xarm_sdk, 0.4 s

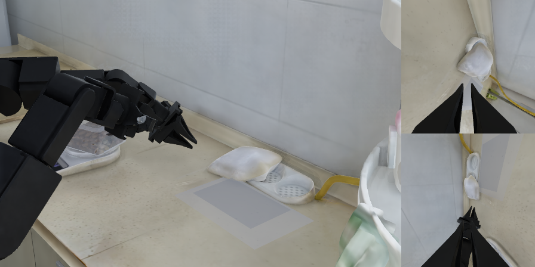R 446 -151 199, 87 0 -49, -49 -1 -87, 12. L 605 -61 79, 59 -47 -66, 52 -40 76, 14. Camera -137 -1043 621, 57 72 -39, 79 -62 0
right.set_servo_cartesian([445.6, -151.2, 199.3, -119.5, -0.4, -89.7])
right.set_gripper_position(105)
left.set_servo_cartesian([604.7, -61.4, 78.9, 130.9, 0.0, 51.9])
left.set_gripper_position(118)

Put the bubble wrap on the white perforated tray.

right.set_servo_cartesian([445.6, -151.2, 199.4, -119.5, -0.3, -89.7])
right.set_gripper_position(119)
left.set_servo_cartesian([601.2, -55.7, 85.3, 129.9, 0.7, 52.2])
left.set_gripper_position(122)
